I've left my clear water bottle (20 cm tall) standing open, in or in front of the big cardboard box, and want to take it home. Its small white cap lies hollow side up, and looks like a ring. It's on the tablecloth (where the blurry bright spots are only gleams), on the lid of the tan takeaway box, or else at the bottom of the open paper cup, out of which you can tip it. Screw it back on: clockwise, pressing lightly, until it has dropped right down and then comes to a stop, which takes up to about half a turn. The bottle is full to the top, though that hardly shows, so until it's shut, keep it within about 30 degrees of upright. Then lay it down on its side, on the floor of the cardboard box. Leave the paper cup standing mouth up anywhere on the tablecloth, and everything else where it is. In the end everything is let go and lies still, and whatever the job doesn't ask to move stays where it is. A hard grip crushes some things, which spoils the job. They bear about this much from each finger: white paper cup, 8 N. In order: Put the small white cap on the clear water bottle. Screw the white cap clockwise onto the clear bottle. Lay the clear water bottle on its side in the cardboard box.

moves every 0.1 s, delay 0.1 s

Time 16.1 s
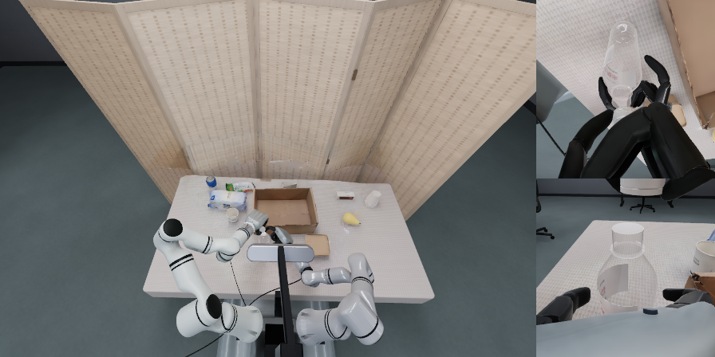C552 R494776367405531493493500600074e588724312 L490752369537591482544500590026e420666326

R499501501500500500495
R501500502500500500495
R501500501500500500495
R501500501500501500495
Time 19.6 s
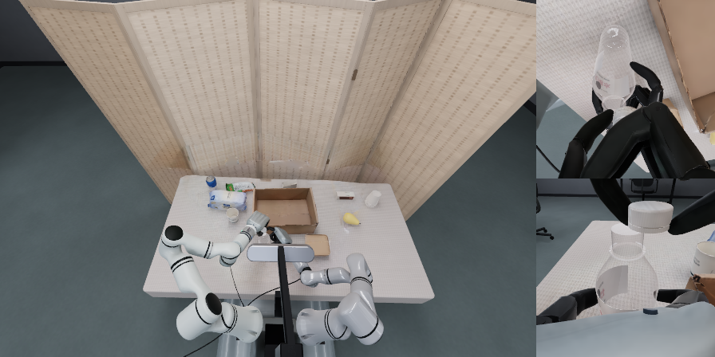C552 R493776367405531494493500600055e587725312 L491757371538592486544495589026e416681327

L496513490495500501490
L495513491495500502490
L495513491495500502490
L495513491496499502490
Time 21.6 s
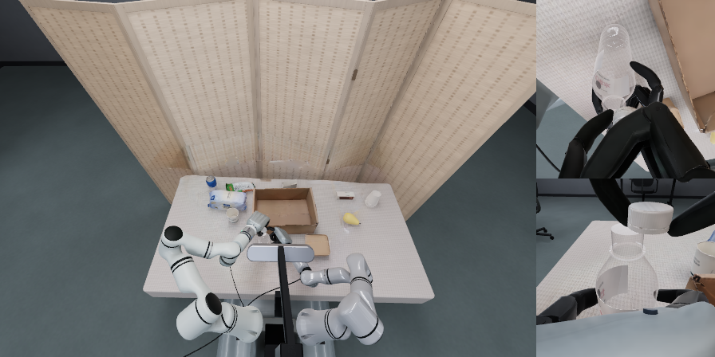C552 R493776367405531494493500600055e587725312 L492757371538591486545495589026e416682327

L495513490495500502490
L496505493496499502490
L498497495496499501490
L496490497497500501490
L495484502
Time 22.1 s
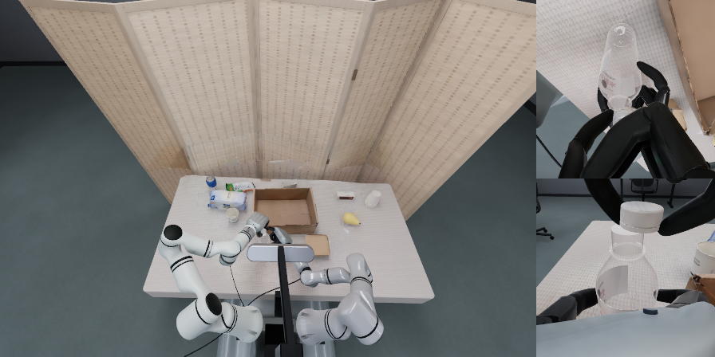C552 R493776367405531494493500600055e587725312 L491757369537591483544499590026e416679327

L497489502e493496494
L500497500e495505497
L501502498
L500502498
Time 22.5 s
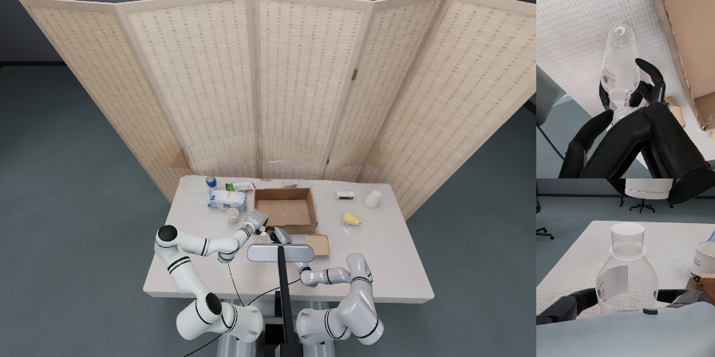C552 R493776367405531494493500600055e587725312 L490753370536592483544499590026e414676325

L500502499
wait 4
L502505496
L503509492
L502507493
L501506496
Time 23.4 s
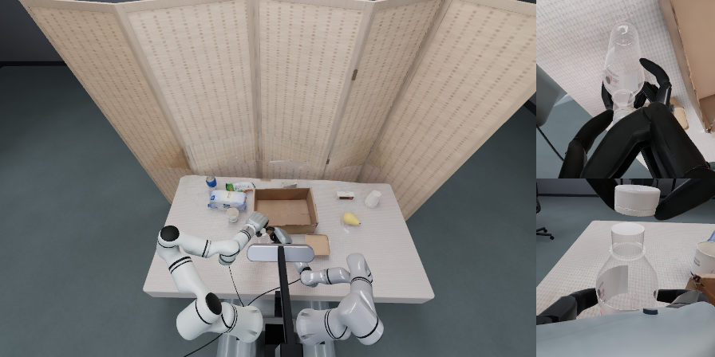C552 R493776367405531494493500600055e587725312 L490755368536591482545500590026e414679326

L501506497e497518499
L501506497e496518498
L502505498
L501505500
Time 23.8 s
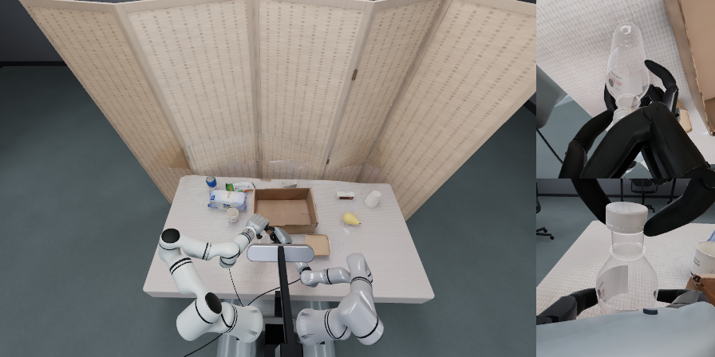C552 R493776367405531494493500600055e587725312 L491757367536591482545500590026e414684325

L500505500
L499506498e496514496
L499507498e495518495
L499506498
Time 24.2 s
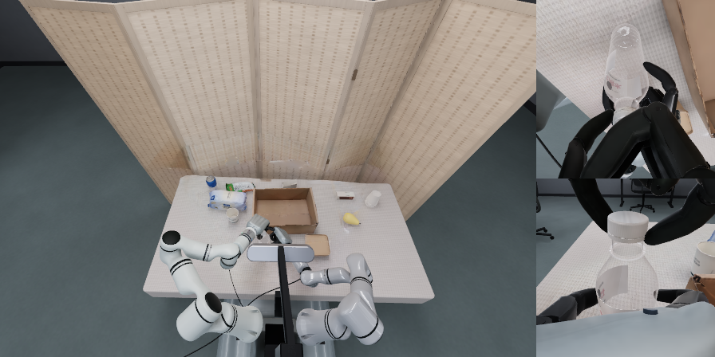C552 R493776367405531494493500600055e587725312 L491759367536592483545499589026e413688325

L499504498
L499504498
L498504498
L498504498
L498504498
L498504497
L498504497
L498504498
L498504498
L498504498
L498504498
L498504497
L498504497
L499507497498507500490
L499510497498515501490
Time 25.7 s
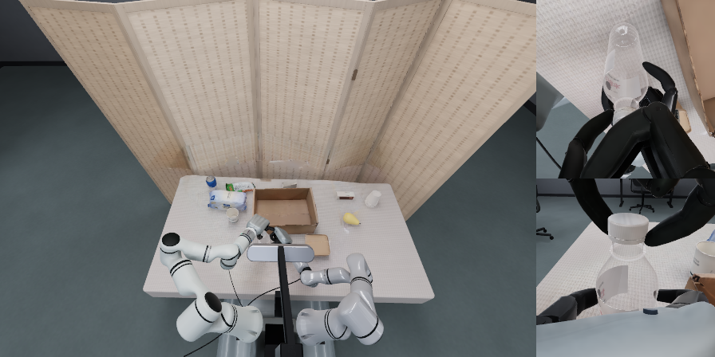C552 R493776367405531494494500600055e587725312 L491759368537591483546498589026e412690323

L498509497498519501490
L497509495497519501490e480495480
R498501498 L496509495496519501490e485497484
R499501498 L496509495495516499490
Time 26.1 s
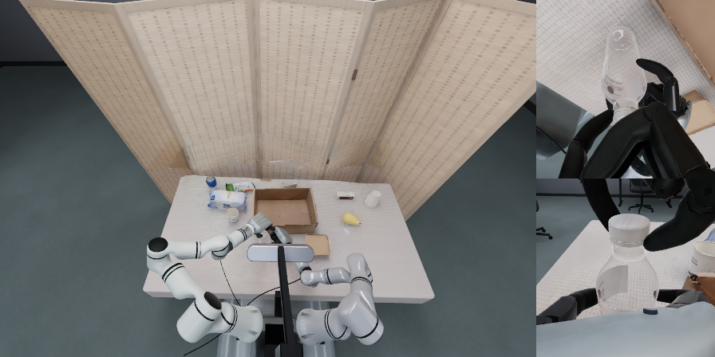C552 R494776367405531494494500600055e587725312 L492759368528593476570498572026e405685318

R499500498 L497509494496517499490
R498500498 L496509494497518500490
R498501498 L496509495497518501490
R499501498 L496509495497519502490
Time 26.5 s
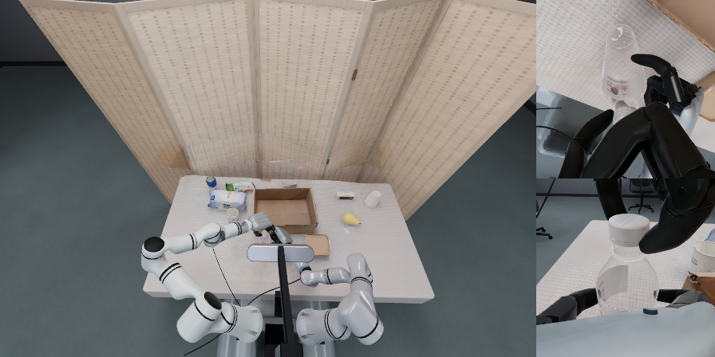C552 R494776367405531494494500600055e587725312 L492759368523592467586497552026e405680317

R499500499 L497509494498519502490
R499500499 L497509494499520502490
L497509494499520502490e527490521
L497509494499520502490e532491523
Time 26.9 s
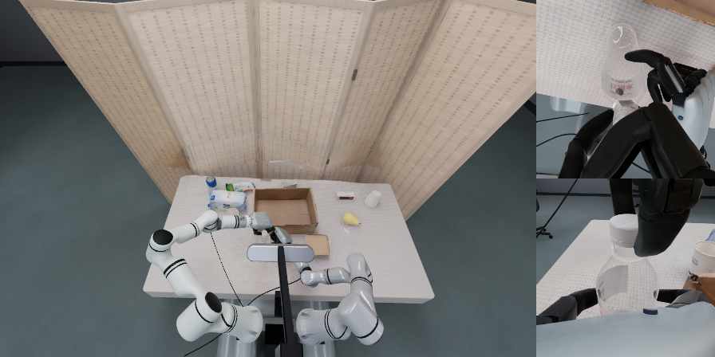C552 R494776367405531494494500600055e587725312 L492759368515591462595498531026e409677321

L497508494498519502490
L498508495499521502490
L498507495499521502490
L499507494499520502490e536517518
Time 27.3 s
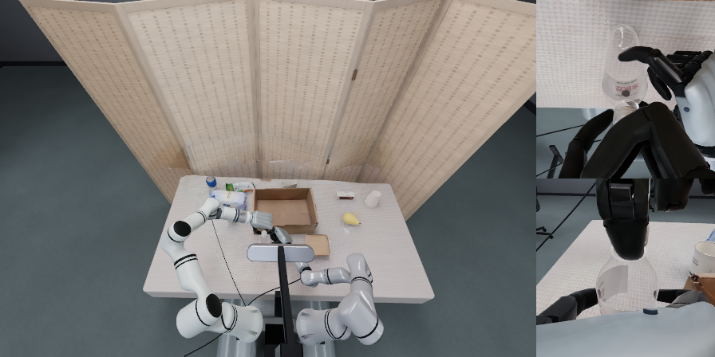C552 R493776367405531494494500600055e587725312 L492760368503592460600498503026e421677329

L499506494499520502490e542523517
L499506494499521502490
L499501494499513501527
L499497493499505502527
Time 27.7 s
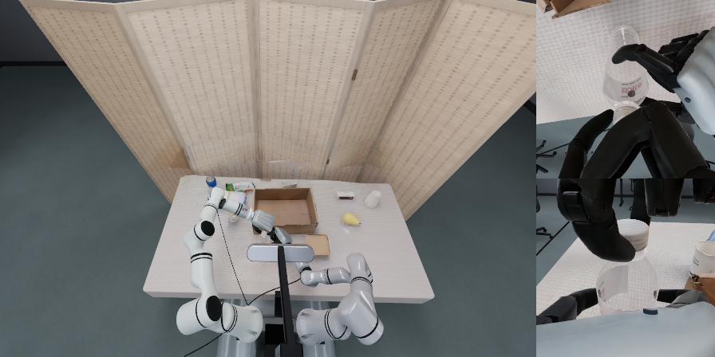C552 R493776367405531494494500600055e587725312 L492760368492592461597499476026e437688336

L499498494499501501518
L500498501500500500506
L499499502500492500500e485475496
L501499500500484500500e471457491
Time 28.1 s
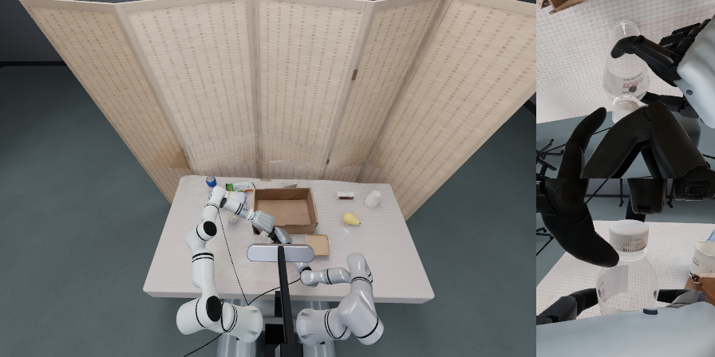C552 R493776367405531494494500600055e587725312 L492760366490591461596499473041e438687336

L495499500499479502500
L496500501500480501500
L498499501500480500500
L499499501500480500500
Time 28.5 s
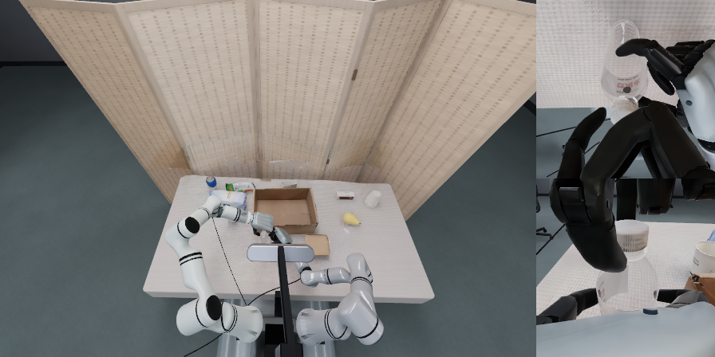C552 R493776367405531494494500600055e587725312 L492760366500591459600500500041e427673331

L499499501500480501500
L498499500499480501500
L498499500500480500500
L498499500500480500500
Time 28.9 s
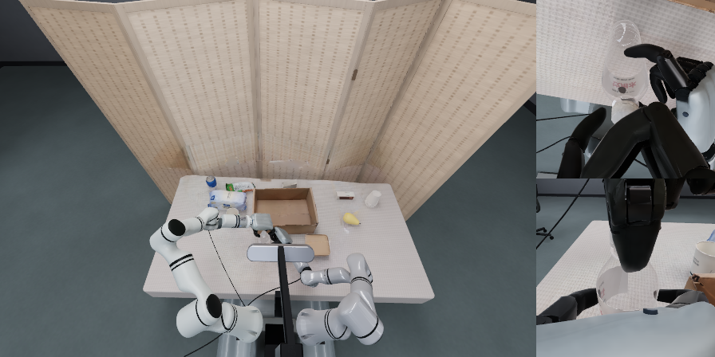C552 R493776367405531494494500600055e587725312 L492760367511592461596500527041e418669325

L499499499499480500500
L499499499498480500500
L500500497498480499500
L500500498498480499500
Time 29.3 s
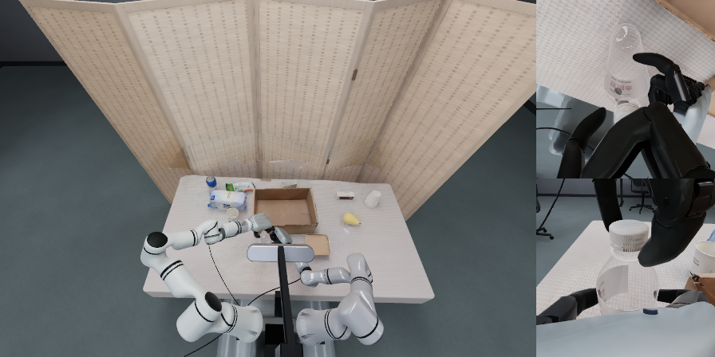C552 R493776367405531494494500600055e587725312 L492760367521592466585500552041e406679317

L500499500499480499500
L500499502501480500500
L500499501501481500500
L500499500501481500500
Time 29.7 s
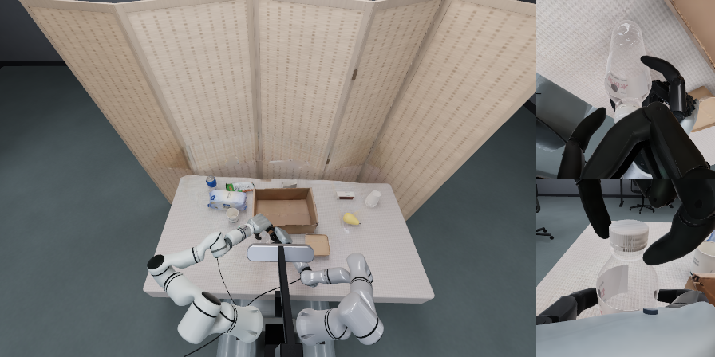C552 R493776367405531494494500600055e587725312 L492760367531591472567500575041e404706310

L500499500501481500500
L501499500500482501500
L501499500500490501500e522521504
Le509512499
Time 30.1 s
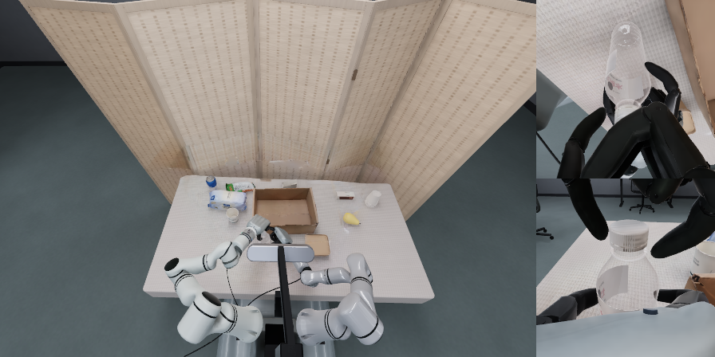C552 R493776367405531494494500600055e587725312 L492760367536591481546501589041e412719311

hold
hold
hold
L500498501501499500472
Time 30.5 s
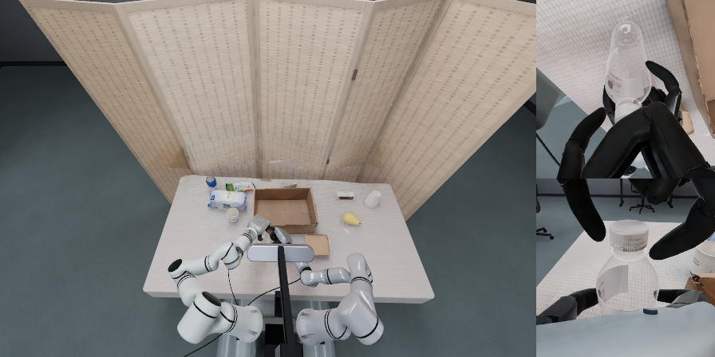C552 R493776367405531494494500600055e587725312 L492760367536591481545501589041e415721311

L500496502500500500472
L501497501500500500488
L501499500500500500494
L501499500501500499494
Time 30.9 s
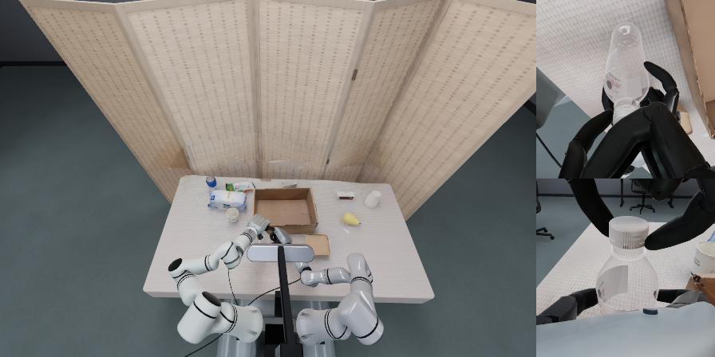C552 R493776367405531493493500600055e587725312 L492759367536591481544501590027e415721312

L501499501501500499494
L501499500500508500504
L501500500500516500500
L500500500500519499500
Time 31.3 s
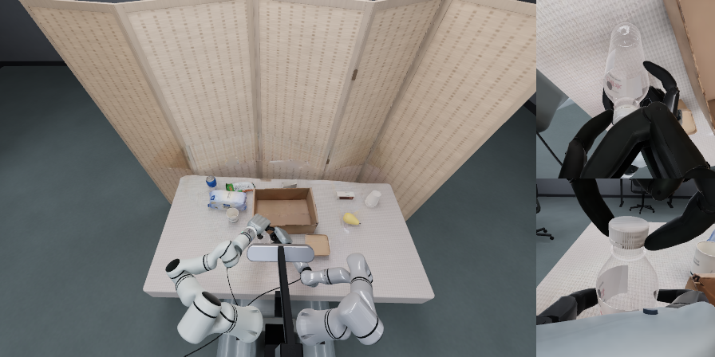C552 R493776367405531494494500600055e587725312 L492759367535592480548501588027e413720311

L501499499500520499500
L500499499499519499500
L500500499499518499500
L500500499499518499500
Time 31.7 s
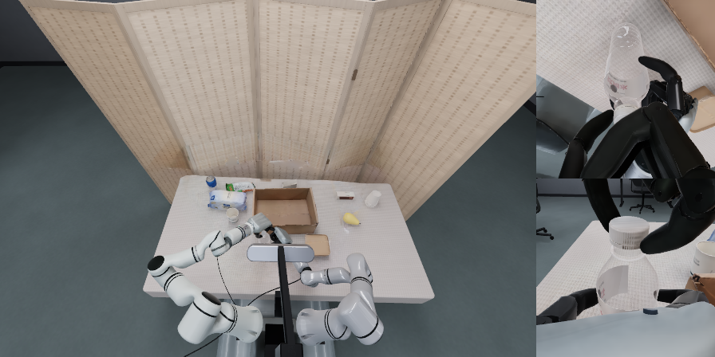C552 R493776367405531494494500600055e587725312 L492759367527592471573501568026e403702311

L500499499499519499500
L501501500499516498500
L498499500499509498500
L498497499500514500500e539458519
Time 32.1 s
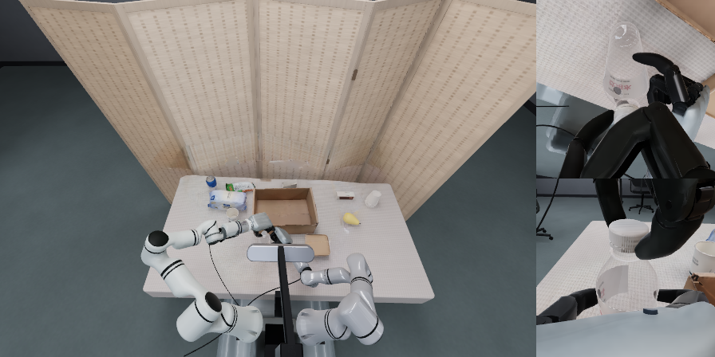C552 R493776367405531494494500600055e587725312 L492760367521591464587500550026e409673320

L499498499501519501500
L500498500503522501500
L501499499502521500500
L501500499501521499500
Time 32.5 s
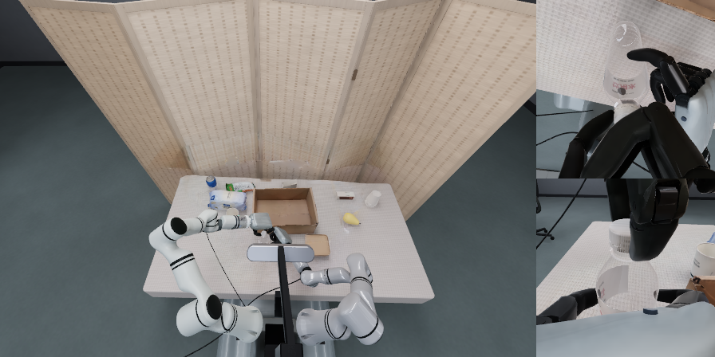C552 R493776367405531493493500600055e587725312 L491759367511591460596501528026e422664327

L501499498500521499500
L500499498500520500500
L500499498500520500500
L500500498500521500500
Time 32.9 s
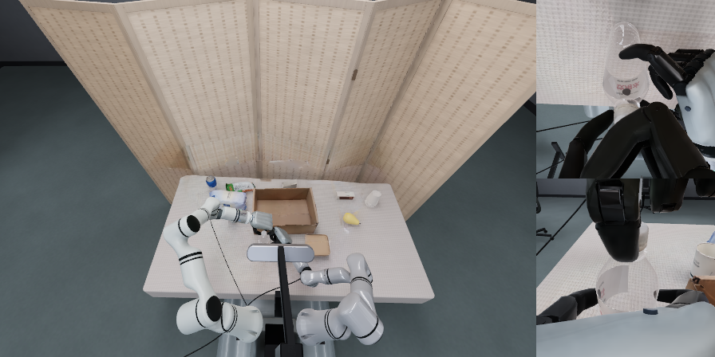C552 R493776367405531494493500600055e587725312 L492759367501591459600500504026e429669332

L500500498500521500500
L500500497500520500500
L499500497500512499500
L499500497500505499500
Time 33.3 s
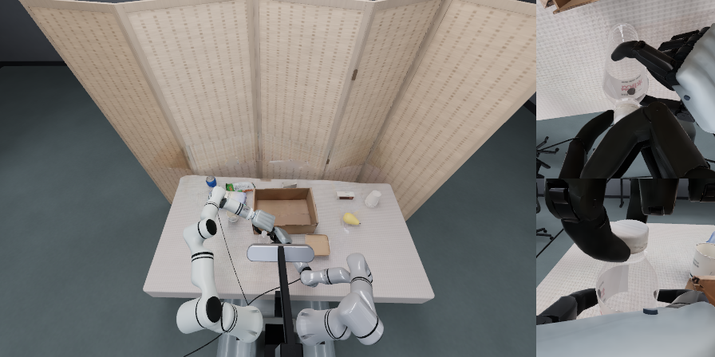C552 R493776367405531494493500600055e587725312 L492759368489591461597501474026e440684337

L499499497
L499499498
L499499498
L499499497
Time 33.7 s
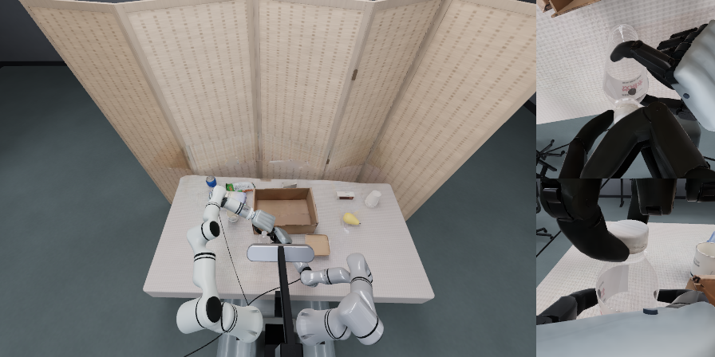C552 R493776367405531494493500600055e587725312 L492760367488592462596500472026e442688337

L499499498
L499499499
L500499499
hold
